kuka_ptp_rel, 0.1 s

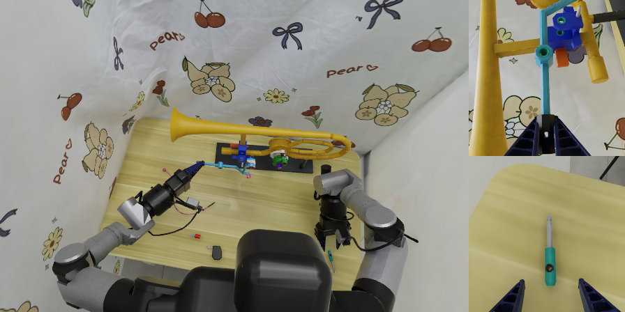R joints -67 -42 87 -53 -99 94 101, 243 -301 40, -69 -16 -71, -24 97 1, 49. L joints -20 64 -49 -89 -143 35 -13, 468 189 211, 71 -70 -5, 2 10 -99, 15. Camera 20 56 1292, 41 2 -91, 7 -100 1

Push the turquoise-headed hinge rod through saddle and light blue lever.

R: PTP_REL {A1 -0.03, A2 0.09, A3 0.08, A4 0.08, A5 -0.04, A6 0.03, A7 0.01}
R: GRIP(46.2)
L: GRIP(0.0)
